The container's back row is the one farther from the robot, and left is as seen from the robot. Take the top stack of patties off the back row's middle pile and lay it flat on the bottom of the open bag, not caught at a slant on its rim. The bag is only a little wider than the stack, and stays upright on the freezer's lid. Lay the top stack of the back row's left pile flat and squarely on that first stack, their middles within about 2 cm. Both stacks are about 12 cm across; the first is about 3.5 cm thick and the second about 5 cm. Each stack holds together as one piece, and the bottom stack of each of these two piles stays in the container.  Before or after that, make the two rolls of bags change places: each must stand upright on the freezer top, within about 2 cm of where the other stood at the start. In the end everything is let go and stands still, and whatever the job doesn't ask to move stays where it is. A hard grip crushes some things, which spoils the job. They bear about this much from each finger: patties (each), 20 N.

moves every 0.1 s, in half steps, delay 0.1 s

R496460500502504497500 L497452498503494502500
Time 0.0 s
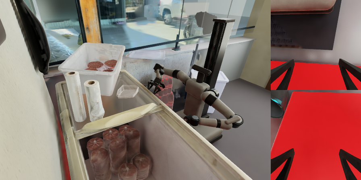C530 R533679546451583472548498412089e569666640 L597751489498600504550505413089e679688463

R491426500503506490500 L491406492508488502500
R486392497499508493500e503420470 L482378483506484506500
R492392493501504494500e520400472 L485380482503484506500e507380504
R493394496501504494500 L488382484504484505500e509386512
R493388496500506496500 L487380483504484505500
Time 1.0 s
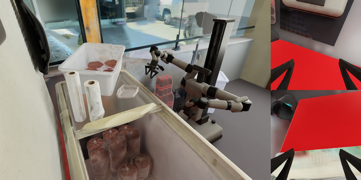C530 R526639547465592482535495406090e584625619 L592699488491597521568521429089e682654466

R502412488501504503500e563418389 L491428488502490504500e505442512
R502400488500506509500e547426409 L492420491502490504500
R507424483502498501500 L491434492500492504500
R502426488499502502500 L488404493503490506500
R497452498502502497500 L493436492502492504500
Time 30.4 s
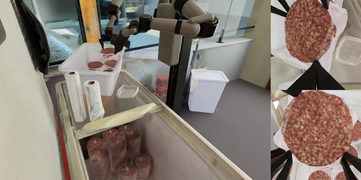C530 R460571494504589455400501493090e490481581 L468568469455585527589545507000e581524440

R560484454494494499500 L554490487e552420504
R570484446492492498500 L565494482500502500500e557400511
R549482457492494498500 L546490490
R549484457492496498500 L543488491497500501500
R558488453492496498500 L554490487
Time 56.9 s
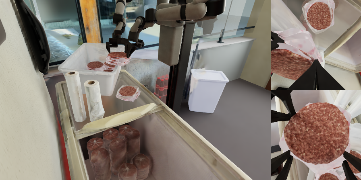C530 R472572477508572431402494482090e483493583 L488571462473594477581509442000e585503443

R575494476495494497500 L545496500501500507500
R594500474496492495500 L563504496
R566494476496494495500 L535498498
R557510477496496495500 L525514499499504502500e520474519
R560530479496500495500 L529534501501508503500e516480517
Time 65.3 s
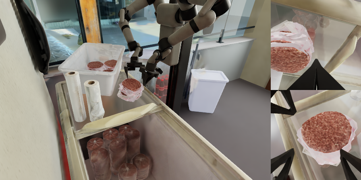C530 R498609476501568427400503501090e479524573 L511609452470594486565509424004e590503446

R477470511505506507500e503442490 L513460484498498499540
R467484499501504512500e498488508 L506488483496498500540
R471504499499504506500e492528525 L507508481496496498540e498500495
R475518510503504504500e488538528 L508512484496496498533e489494490
R468518515503508504500e489524521 L495498479495498502517e493492483
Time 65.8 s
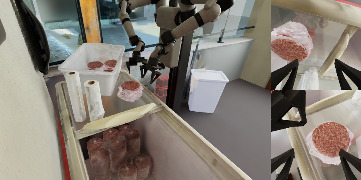C530 R501601475502569428400502499090e481512569 L514603452472595487564509424073e595499450

R470512514503508504500 L487492482495498504506e495496479
R481498506e492510516 L516506495e497490485
R496490495e490518520 L513504496e496490489
R496500500e491520518 L495492488e496494487
R495510511e492520516 L493494492e496496487
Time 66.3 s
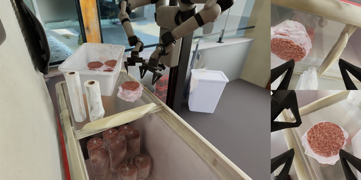C530 R497602476499569428400501502090e480513570 L514603451471595486565508424089e595498449

R498504504e492518516 Le496496487
R497498501e495512515 L511502505
R499494497e495512515 L505498503
Re495522515 L496502495e496500495
R500510500e492528516 L498510499e489502490
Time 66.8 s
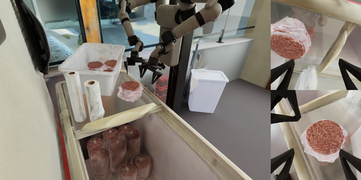C530 R497602477499569428400501502090e480512570 L514602450471595485565508425089e596498449

R499506502e492524516 L491500500e493500487
Re492518516 L491496500e496498487
Re493516514 L506504505e496498489
Re494516512 L507506504e496498489
Re494516512 Le496498489
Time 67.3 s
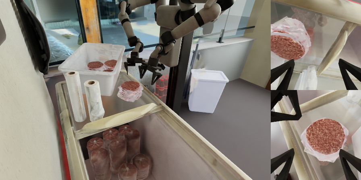C530 R497603477499570428400501502090e480513570 L513603450471594485565508425089e595498449

Re494516512 Le495498488
Re494518512 Le495498488
Re494518512 Le496500487
Re494518512 Le496500487
Re494518512 Le496500487
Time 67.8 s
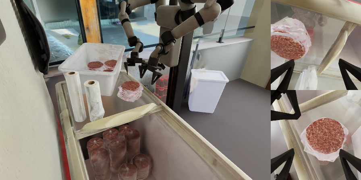C530 R497604477499570428400501502090e480513571 L514602450471594485565508425089e595498449

Re503494490 B501505501
Re503494490 B501510501
B501514500
R505500494 B502518500
R504502497 B502518500
B502519500
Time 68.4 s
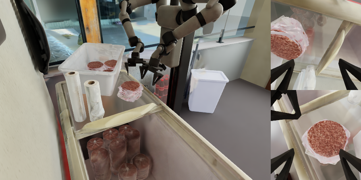C530 R498603474499570428400501502090e482512567 L515602447471594485565508425089e596498446

B502519501
B502519500
B502518500
B502518500
B502518500
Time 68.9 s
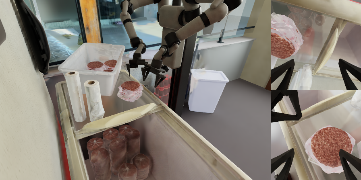C530 R501603469499570428400501502090e484512561 L517602441471594485565508425089e599498441

B502518501
B502519500
B502519500
B502519500
B502518500
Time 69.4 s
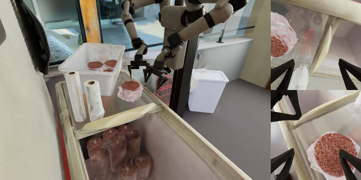C530 R503603463499570428400501502090e486512556 L520602436471594485565508425089e601498435

B502518500
B502518500
B502518501
B502519500
B502518500
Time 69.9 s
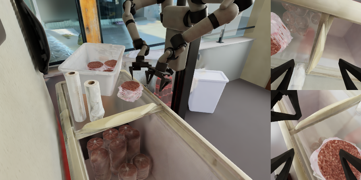C530 R505603458499570428400501502090e489512550 L522602430471594485565508425089e604498430

B502519500
B501518500
B501519500
B502519500
B502519500
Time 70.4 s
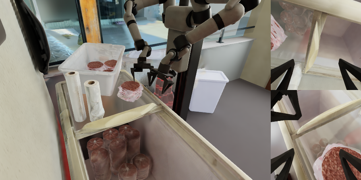C530 R508603452499570428400501502090e491512545 L525602425471594485565508425089e606498424

B502518500
B502518500
B502518500
B502518501
B502519501
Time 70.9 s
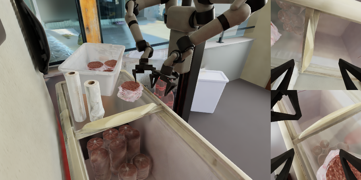C530 R510603447499570428400501502090e494512539 L527602419471594485565508425089e608498419

B502519500
B502519500
B502518500
B502518500
B502518500
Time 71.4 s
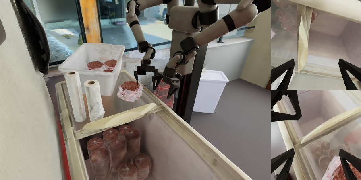C530 R513603441499570428400501502090e496512534 L529602414471594485565508425089e611498413

B502518500
B502518500
B502518500
B502519500
B502519500
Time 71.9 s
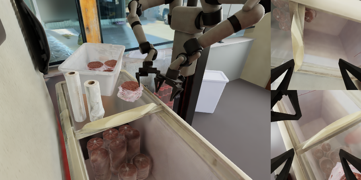C530 R515603436499570428400501502090e498512528 L532602408471594485565508425089e613498408

B502519500
B501519501
B501518500
B502518500
B502518500
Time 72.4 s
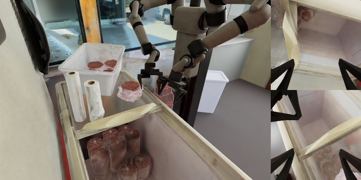C530 R518603430499570428400501502090e501512523 L534602403471594485565508425089e616498403

B502514500
B501509500
hold
hold
hold
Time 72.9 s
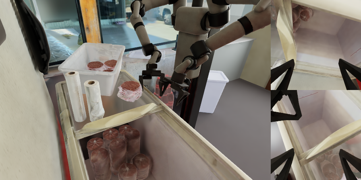C530 R519603427499570428400501502090e503511520 L536602400471594485565508425089e617498399

hold
R470470498499502502500
R437440495496504503500
R413422494495506502500
R416424497496506503500
R419430501497506501500
R415430499497506501500
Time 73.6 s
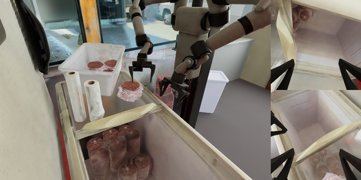C530 R504588425496567426400501506090e504502525 L536602399471594485565508425089e617498399

R406438499496508503500
R402442499496508503500
R417458500497506501500
R427468498497506501500
R435476500497506501500
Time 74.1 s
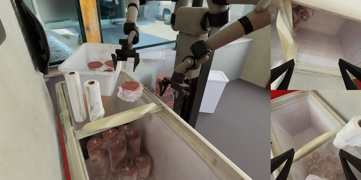C530 R482573423491564424401499511090e506495529 L536602399471594485565508425089e617498399

R434478498497506501500
R431484499498506499500
R431486499496504498500
R437494495496504498500
R437502495498504499500
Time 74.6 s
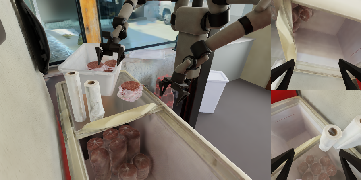C530 R463565423485560422402499517090e506495528 L536602399471594485565508425089e617498399

R437502495498504499500
R436504494498504499500
R436508494498504499500
R445512494499502497500
R468514497e490528488
